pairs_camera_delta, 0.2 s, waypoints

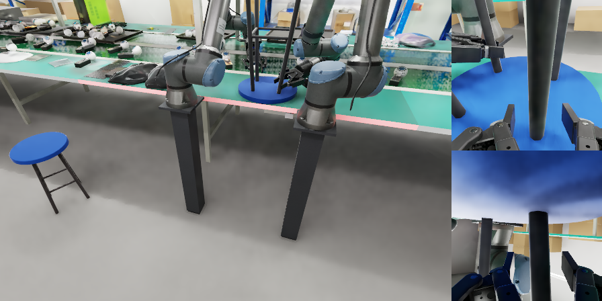R 252 -316 1180, -87 48 -10, 41 63 -66, 53. L 164 -419 1323, 8 85 -52, -100 9 -1, 53. Camera 1304, -2 -80 -61

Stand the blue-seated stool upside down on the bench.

R: position x=+6 y=-6 z=-1 rotation rx=+0.8 ry=-0.1 rz=+0.2 grip=+8 | L: position x=+0 y=-8 z=+2 rotation rx=+0.3 ry=+0.2 rz=+0.1 grip=+9
